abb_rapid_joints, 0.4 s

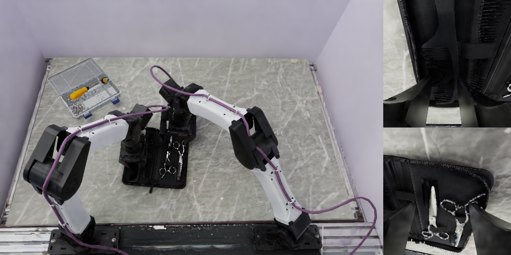R joints 41 137 113 -55 -5 44, 338 40 26, 9 19 -98, -4 -98 -19, 71. L joints -27 100 57 -42 -4 -24, 246 174 21, 12 1 -99, -5 -100 -1, 34. Camera -167 25 960, 51 -4 -86, -2 -100 4
T_ROB_R: MoveAbsJ [41.2,136.5,112.6,-55.3,-4.7,44.2], vmax, fine, tool0;
T_ROB_R: g_MoveTo 70.8;
T_ROB_L: MoveAbsJ [-27.0,99.8,57.4,-42.3,-3.9,-23.8], vmax, fine, tool0;
T_ROB_L: g_MoveTo 33.8;

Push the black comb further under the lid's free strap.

T_ROB_R: MoveAbsJ [40.9,138.8,111.0,-54.6,-5.0,43.7], vmax, fine, tool0;
T_ROB_R: g_MoveTo 70.4;
T_ROB_L: MoveAbsJ [-26.7,99.1,56.8,-40.7,-4.0,-23.5], vmax, fine, tool0;
T_ROB_L: g_MoveTo 0.0;
